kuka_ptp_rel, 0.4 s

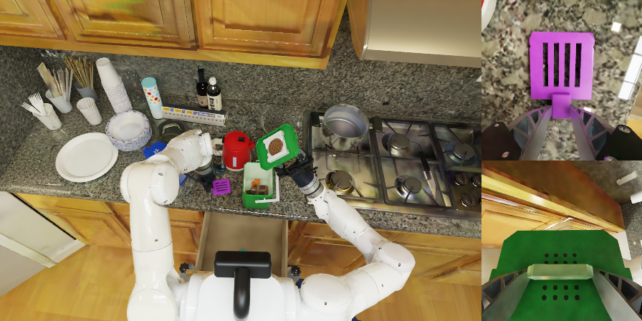R joints -39 -30 11 -87 163 48 57, 504 -123 278, 41 66 63, -5 70 -71, 64. L joints -40 -84 77 -80 -93 18 -47, 485 139 17, 2 -8 -100, -98 -19 0, 19. Camera -104 6 1113, 55 1 -83, 3 -100 1

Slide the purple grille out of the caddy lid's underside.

R: PTP_REL {A1 -0.18, A2 0.81, A3 -0.11, A4 -0.28, A5 0.17, A6 -0.50, A7 -0.05}
R: GRIP(22.6)
L: PTP_REL {A1 0.10, A2 -0.09, A3 0.04, A4 -0.01, A5 -0.09, A6 0.08, A7 0.32}
L: GRIP(58.6)
